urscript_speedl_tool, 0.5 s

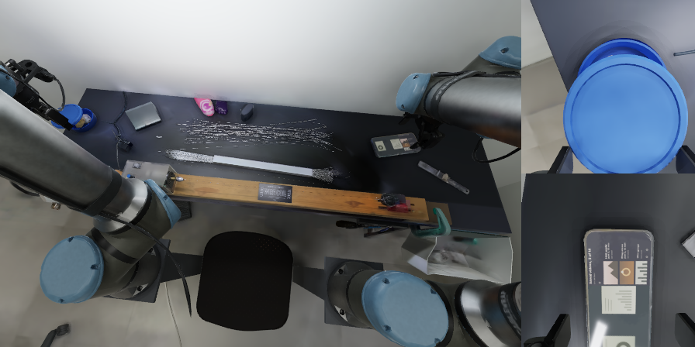R 485 606 382, 0 100 0, 16 0 -99, 87. L -662 610 427, -1 100 0, 91 1 -42, 85. Camera 671, 1 93 38, 100 -1 0

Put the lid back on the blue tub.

speedl(in_tool([0.000, 0.000, 0.000, 0.00, 0.00, 0.00]), a=5) # right
rq_move(0) # right
speedl(in_tool([0.025, 0.003, 0.024, 0.00, 0.00, 0.00]), a=5) # left
rq_move(51) # left
